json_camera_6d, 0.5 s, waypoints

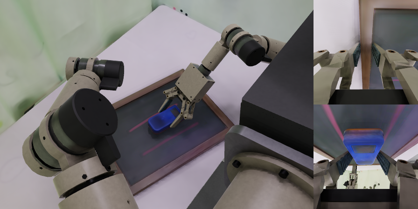R 34 40 956, -54 73 42, 54 68 -49, 55. L -185 100 944, 0 57 82, 84 -44 31, 25. Camera 861, 0 -57 -82
{"right": {"position": [0.034, 0.040, 0.956], "rotation": [0.645, 0.042, 0.763, 0.540, 0.681, -0.494], "gripper": 0.055}, "left": {"position": [-0.185, 0.100, 0.944], "rotation": [-0.541, -0.690, 0.481, 0.841, -0.445, 0.308], "gripper": 0.025}}

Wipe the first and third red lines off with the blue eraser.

{"right": {"position": [0.038, 0.062, 0.932], "rotation": [0.674, 0.202, 0.711, 0.496, 0.589, -0.638], "gripper": 0.050}, "left": {"position": [-0.185, 0.100, 0.944], "rotation": [-0.540, -0.691, 0.481, 0.842, -0.444, 0.308], "gripper": 0.000}}
